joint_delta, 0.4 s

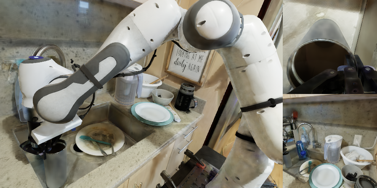R joints 23 39 17 -100 -15 137 36, 520 413 177, 0 0 -100, -18 98 0, 5. Camera 39 533 652, 58 -71 -40, -71 -68 17

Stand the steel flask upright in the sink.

R500499499496501502504530
